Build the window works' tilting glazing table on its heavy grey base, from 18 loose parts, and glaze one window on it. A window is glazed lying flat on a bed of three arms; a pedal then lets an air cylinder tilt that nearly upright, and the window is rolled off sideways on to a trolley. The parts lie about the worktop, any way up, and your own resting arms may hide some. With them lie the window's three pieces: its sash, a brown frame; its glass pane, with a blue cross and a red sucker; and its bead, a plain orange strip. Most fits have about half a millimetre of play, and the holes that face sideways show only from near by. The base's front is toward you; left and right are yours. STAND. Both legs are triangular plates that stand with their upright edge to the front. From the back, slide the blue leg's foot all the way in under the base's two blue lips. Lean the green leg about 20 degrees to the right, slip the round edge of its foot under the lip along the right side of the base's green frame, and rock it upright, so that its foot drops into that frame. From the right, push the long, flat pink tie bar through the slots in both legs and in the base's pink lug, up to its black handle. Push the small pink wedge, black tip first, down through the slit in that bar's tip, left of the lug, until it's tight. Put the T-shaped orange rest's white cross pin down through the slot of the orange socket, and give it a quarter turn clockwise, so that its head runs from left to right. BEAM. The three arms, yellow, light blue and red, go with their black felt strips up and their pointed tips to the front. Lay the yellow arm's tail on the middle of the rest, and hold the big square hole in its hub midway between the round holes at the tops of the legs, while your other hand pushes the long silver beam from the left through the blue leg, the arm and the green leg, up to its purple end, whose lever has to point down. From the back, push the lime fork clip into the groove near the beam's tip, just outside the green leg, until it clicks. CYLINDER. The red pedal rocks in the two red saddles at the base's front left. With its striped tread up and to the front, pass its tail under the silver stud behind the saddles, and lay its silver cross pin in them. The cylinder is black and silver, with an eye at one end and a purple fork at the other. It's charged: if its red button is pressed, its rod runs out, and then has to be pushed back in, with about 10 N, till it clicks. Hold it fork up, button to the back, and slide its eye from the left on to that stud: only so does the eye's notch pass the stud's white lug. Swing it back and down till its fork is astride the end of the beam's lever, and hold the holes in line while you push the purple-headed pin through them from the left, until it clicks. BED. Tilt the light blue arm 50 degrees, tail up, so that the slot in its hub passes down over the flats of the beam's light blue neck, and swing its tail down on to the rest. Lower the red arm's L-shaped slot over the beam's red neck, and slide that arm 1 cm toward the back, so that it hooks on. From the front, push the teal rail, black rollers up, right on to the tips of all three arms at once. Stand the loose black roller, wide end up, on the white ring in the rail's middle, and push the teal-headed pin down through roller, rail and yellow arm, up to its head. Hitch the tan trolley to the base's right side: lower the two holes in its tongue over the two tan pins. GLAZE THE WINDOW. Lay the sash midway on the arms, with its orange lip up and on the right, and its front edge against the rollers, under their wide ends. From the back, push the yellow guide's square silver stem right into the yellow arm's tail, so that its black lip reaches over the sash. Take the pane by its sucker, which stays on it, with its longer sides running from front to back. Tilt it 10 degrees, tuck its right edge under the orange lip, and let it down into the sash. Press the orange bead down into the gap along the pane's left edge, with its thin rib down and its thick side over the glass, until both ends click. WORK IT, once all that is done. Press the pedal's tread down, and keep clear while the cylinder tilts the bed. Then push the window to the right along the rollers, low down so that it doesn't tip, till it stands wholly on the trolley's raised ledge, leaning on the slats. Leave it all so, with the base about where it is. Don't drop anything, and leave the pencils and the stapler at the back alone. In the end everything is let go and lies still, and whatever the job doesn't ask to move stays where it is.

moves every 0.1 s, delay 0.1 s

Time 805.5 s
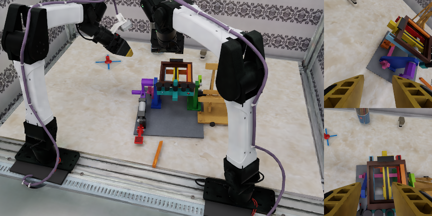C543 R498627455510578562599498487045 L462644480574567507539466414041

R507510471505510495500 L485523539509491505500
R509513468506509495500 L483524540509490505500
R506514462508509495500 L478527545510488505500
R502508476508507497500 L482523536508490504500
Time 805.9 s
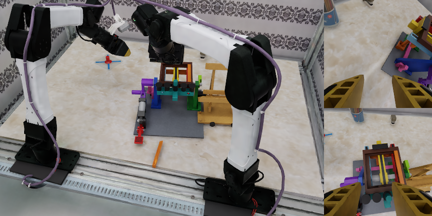C543 R498628443516574565598495481045 L458649489571569517547474416041

R503509482509506499500 L480524536508490504500
R505514483509505499500 L479523538508489505500
R505519476508504498500 L474526543509488505500
R502517478508503499500 L469529543509487506500
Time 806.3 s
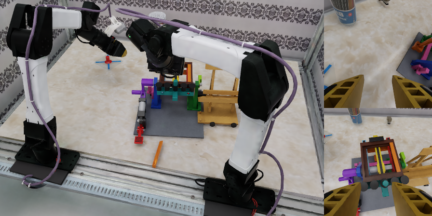C543 R499630435518569570598497478045 L452654497566570527554480419041

R503517482508503500500 L467530542509486506500
R506518486507503499500 L468528539509487506500
R507520487507503499500 L467527538508487505500
R506521489506503499500 L466527537508487505500
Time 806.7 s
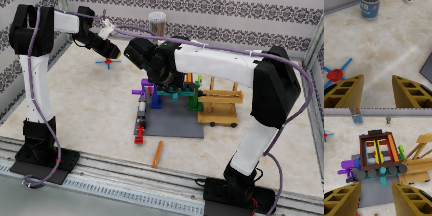C543 R499633428517564575598500478045 L443662507559571538564487424041

R506518493505503498500 L473522530507489504500
R505518496504502498500 L474521526506489504500
R505517497503502498500 L477519524506490504500
R506517497502502498500 L480516521506492504500
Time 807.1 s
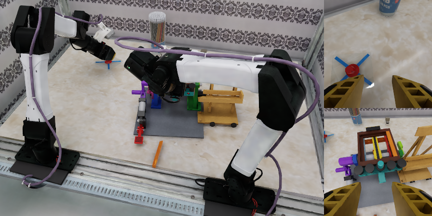C543 R500636425518562577597501477045 L436667513554571545570492429041

R505516498501501498500 L480517519505492504500
R505516499501501497500 L481516517505492503500
R505516499501501497500 L482515516504493503500
R504514500501501497500 L483514515504493503500
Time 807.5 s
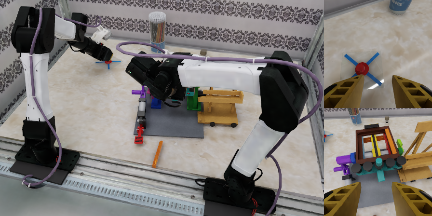C543 R500638425517561577597502477045 L432670516550571549574495433041

R504512500500501497500 L484513515504494503500
R504510500500501497500 L485512514504494502500
R504510500500501496500 L487511512503495502500
R504510499500501496500 L487511512503495502500
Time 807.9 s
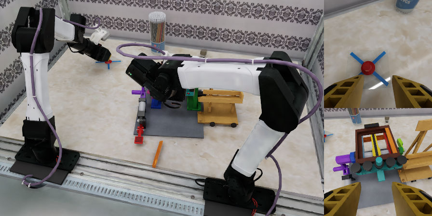C543 R500639425518561578597502476045 L430671517548571552575497434041

R503509499500501496500 L486512512503494502500
R502507500 L487511511503495502500
R501506500 L489510510503495502500
R500506501 L491510508502496502500
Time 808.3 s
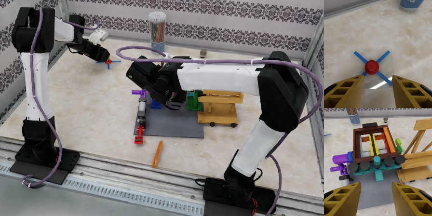C543 R501640425519559578597501476045 L428672518547571553576498436041

R500505500 L492509508502496502500
R500504500 L492510507502496502500
L492509507502496501500
L493508506501497501500
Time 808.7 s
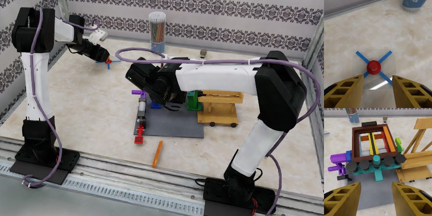C543 R501641425520560578597499476045 L428673519545571554577499437041

L495504505
L498500504
L500497503
L501497501
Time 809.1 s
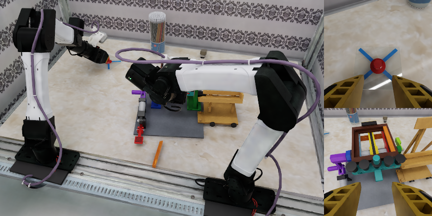C543 R501641425520560578597499476045 L426675520544571555579499438041

L501498501
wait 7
L505503504
L508507508
L509507508
L508508509
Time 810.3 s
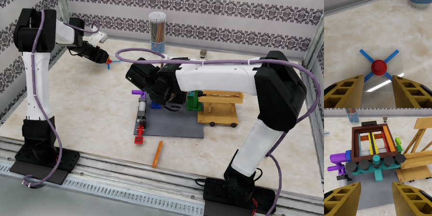C543 R501641425520560578597499476045 L426677522544571555579499439041

L509505509
L510502510503500500500
L510502510503501500500
L510502509
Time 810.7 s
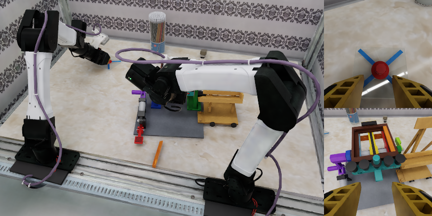C543 R501641425520560578597499476045 L427679523543572555579498439041

L510502509
L510503509
L510503509
L509501508
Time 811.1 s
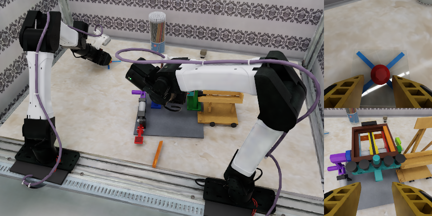C543 R501641425520560578597499476045 L428681524544571555579498439041

L507499505
L507497504
L507497504
L506497504
L506497504
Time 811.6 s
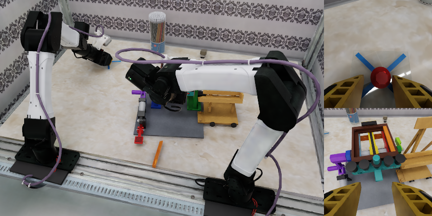C543 R501641425520560578597499476045 L429682525544571555579499439041

L506497503
L504499502
hold
hold
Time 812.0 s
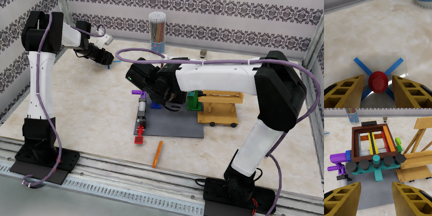C543 R501641425520560578597499476045 L431681526544570556579500438041

hold
L499500500500499500460
L499499500500500500460
L499500500500500500482
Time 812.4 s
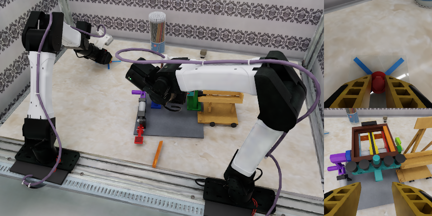C543 R501641425520560578597499476045 L430681526543571556579500439016

L500500500500500500485
L500500500500500500485
L500499500500500500485
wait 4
L499489500
L500479499
L500469498499500500490
L501459495497501500490
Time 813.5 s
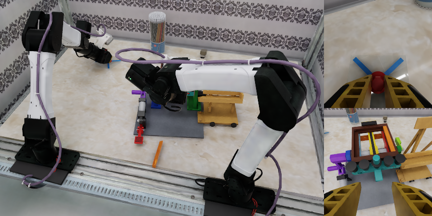C543 R501641425520560578597499476045 L430680526543571555579499439016

L512446494498503501490
L523433493499506501490
L538426488500511502490
L548427482499514503490
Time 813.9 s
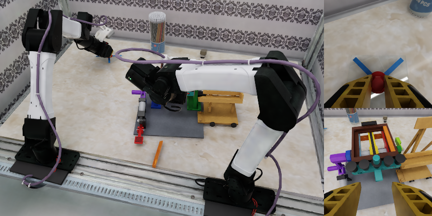C543 R501641425520560578597499476045 L436669528545573552577498436016

L551436473499516504490
L550444467498516505490
L542453464498515505490
L535456466499513504490
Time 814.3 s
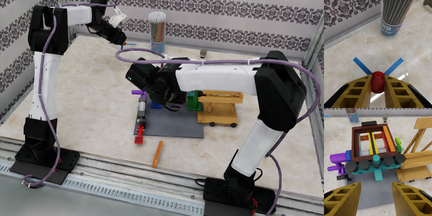C543 R501641425520560578597499476045 L454654523551574544566500425016

L529459468500512504490
L526460468500511504490
L527459467501512503490
L528461466501512503490
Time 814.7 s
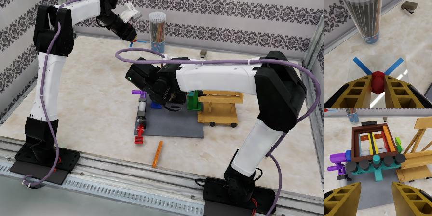C543 R501641425520560578597499476045 L465647517553576537557500418016

L528464463501513503490
L528465462501513503490
L526467461501513503490
L525469460501513504490
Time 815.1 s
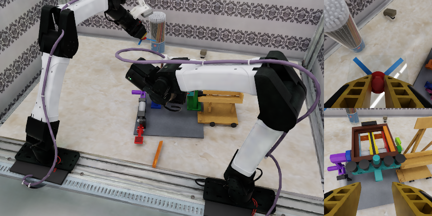C543 R501641425520560578597499476045 L477640509556577531547502412016

L524471459501513504490
L522473459501513504490
L521476457501513504490
L520478456501513504490
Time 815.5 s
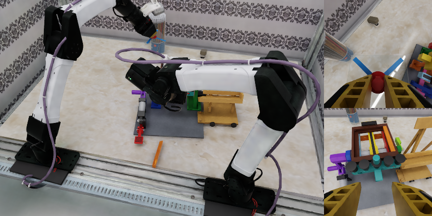C543 R501641425520560578597499476045 L487634499558578525535504406016

L519478456501513503490
L518477455502513503490
L518476455503513502490
L516475454503513502490
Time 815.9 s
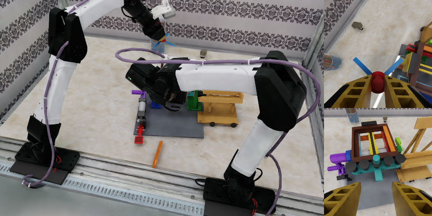C543 R501641425520560578597499476045 L496633487558579517523504403016

L515474453503514502490
L513473452504514501490
L511474452504514501490
L507481451503513501490
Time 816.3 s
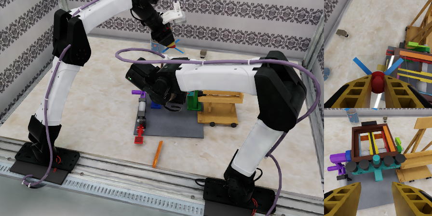C543 R501641425520560578597499476045 L505631475559580511510506401016

L504487450502513502490
L498489460502510501490
L497494468503508500490
L495498474503507499490
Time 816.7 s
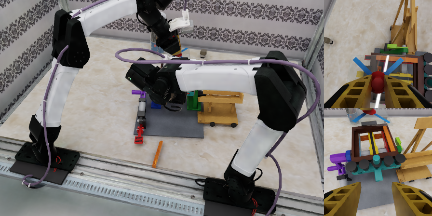C543 R501641425520560578597499476045 L508633463556583503500504400016

L495494482504505497490
L496492486505505496490
L495490489505504495490
L494489489505503496490
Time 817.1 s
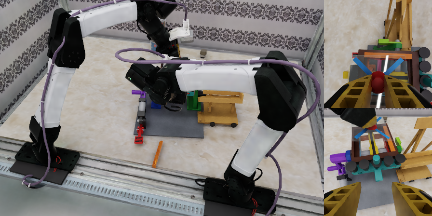C543 R501641425520560578597499476045 L507639460555584501497503400016

L495489490505503496490
L496488490505503496490
L496489491504503496490
L495487492504503496490
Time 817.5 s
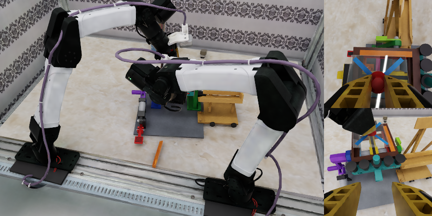C543 R501641425520560578597499476045 L506642458555583502496504400016

L495489492503502497490
L495492491503502498490
L495492490503503498490
L495492491502502498490
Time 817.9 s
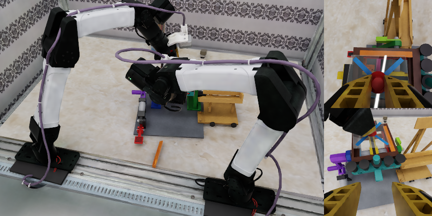C543 R501641425520560578597499476045 L507642458557582503496506400016

L495492491502502499490
L494492491
L494492491
L494492491
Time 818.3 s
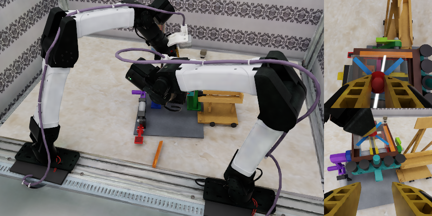C543 R501641425520560578597499476045 L507641458557582503496506400016

L494493492
L496493494
L497494498
L498495499
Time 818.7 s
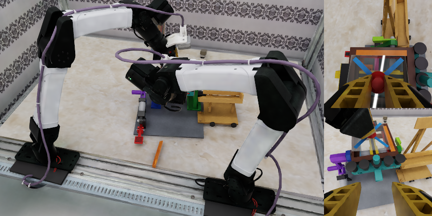C543 R501641425520560578597499476045 L506640456558582503495507400016

L498498500
hold
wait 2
L498502499501500500490
L498503498503501500490
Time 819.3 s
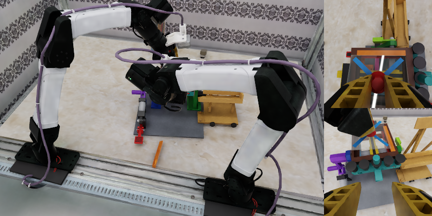C543 R501641425520560578597499476045 L505640456558582503494508400016

L498505498503501500490
L502505501504500498490
L506503500503501497490
L506504498
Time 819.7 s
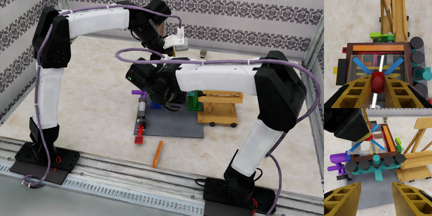C543 R501641425520560578597499476045 L503641454557582504494509401016

L506505499500501499490
L505506499498501500490
L504507500497500500490
L504507500496500500490
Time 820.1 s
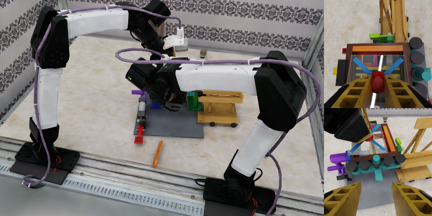C543 R501641425520560578597499476045 L503641454557582504494509401016

L504508500494500500490
L504509501493501501490
L505509501492501501490
L506509502492501500490
L506514504492500501490
L505519506491499502490
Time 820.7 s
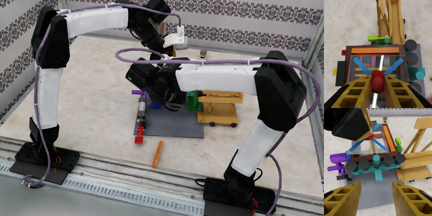C543 R501641425520560578597499476045 L504639453558581501492507401016

L505518507492499502490
L504516506493499501490
L504514505494499501490
L505513505495499500490
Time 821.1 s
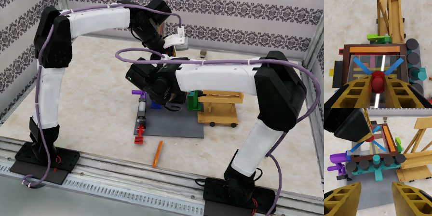C543 R501641425520560578597499476045 L504641453557582499492504400016

L504513505495499501490
L504513505495499501490
L504512505495499501490
L502508502497499500490
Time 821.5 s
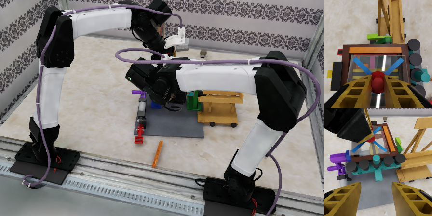C543 R501641425520560578597499476045 L505642454558582497492501400016

L500507501
L499506500
L499506501
L499506501
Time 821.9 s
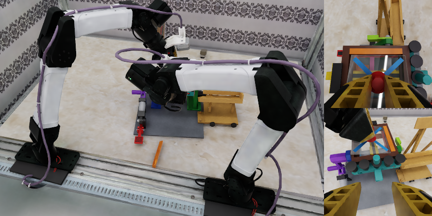C543 R501641425520560578597499476045 L505642454558581496493500400016

L499506500
L499506501
L499506501
L499506501
L499505500
L499505501
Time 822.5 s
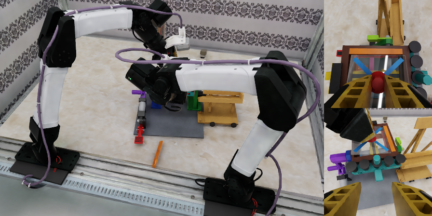C543 R501641425520560578597499476045 L505643454559581495493500400016

L498505501
L498504500
L498504500
L498504500
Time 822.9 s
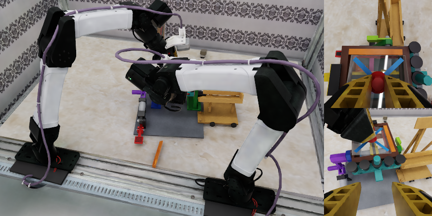C543 R501641425520560578597499476045 L506643454559581495493499400016

L498504500
L498503500
L498503500
L498503500
L498503500
L498503500
L498503501
L498501500
L499499499503500502490
L499496499504500502490
L498494501505499502490
L497492501506499501490
L497491501508499501490
L498490503508499501490
L498490504509499501490
L498491505508499501490
L498492506508499501490
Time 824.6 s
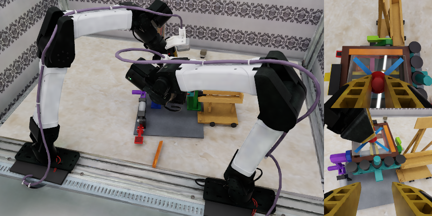C543 R501641425520560578597499476045 L506642454559581497493502400016

L498495506508499500490
L498498506508499500490
L498498506507499501490
L498498506507499501490
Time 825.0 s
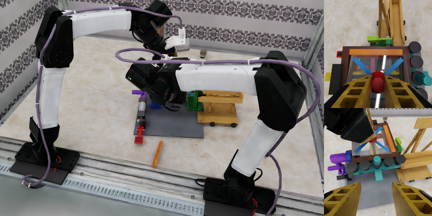C543 R501641425520560578597499476045 L506642454560580498493503400016

L498498506506499502490
L498498506506499502490
L498498506506499502490
L498498506506499502490
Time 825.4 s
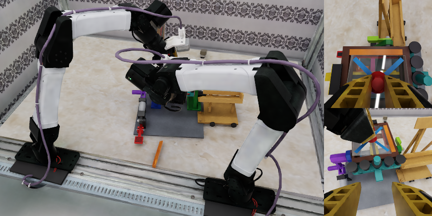C543 R501641425520560578597499476045 L506642454560580499493504400016

L498498506506499502490
L498498506506499502490
L498498506506499502490
L498498506506499502490
L498498506506499502490
L498498506506499502490
L498498506506499502490
L498496504505499502490
L498494503504499503490
L498491501503499503490
L498489500502499504490
L499490501503499504490
L499490503503500502490
L498491505504500501490
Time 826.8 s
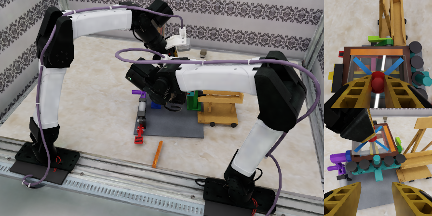C543 R501641425520560578597499476045 L506642454558582500493505400016

L498491508505499501490
L498491507505500501490
L499491506505500501490
L499491506505500501490
L499491506505500501490
L499491506505500501490
L499491506505500501490
L499492504504500500490
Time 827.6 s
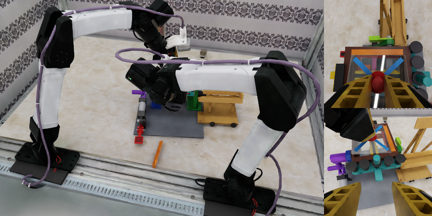C543 R501641425520560578597499476045 L506642455557582502494507400016

L500494502
L504488497499502496490
L505488496498501495490
L505488496498501495490
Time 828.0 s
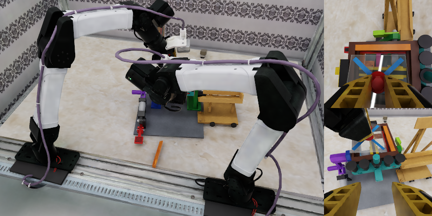C543 R501641425520560578597499476045 L504643456553585506494511401016

L506489496498501495490
L506489496498501495490
L505490497499501495490
L503492498499501497490
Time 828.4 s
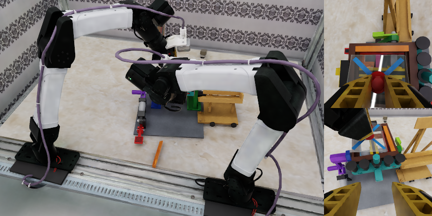C543 R501641425520560578597499476045 L505642456554584505493510401016

L502494499
L502494500
L500496500
L500497500
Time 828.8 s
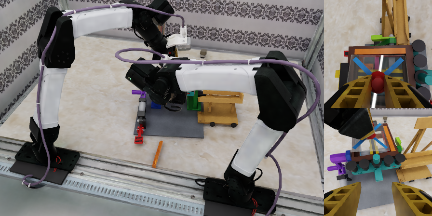C543 R501641425520560578597499476045 L505641455556583503493509401016

L500497501
L500497501
L500498501
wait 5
L499499500501499499490
L499500501
L499502501
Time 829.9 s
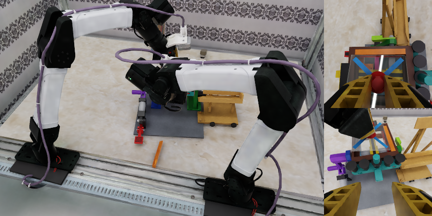C543 R501641425520560578597499476045 L505641456556583504493509401016

L498503501502499498490
L499505500
L500505499502500498490
L501502500503500498490
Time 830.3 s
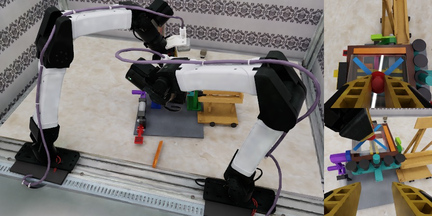C543 R501641425520560578597499476045 L505642455557582504494509401016

hold
hold
hold
hold
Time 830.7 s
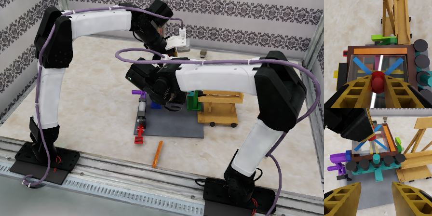C543 R501641425520560578597499476045 L505642455558582505494510401016

hold
hold
hold
hold
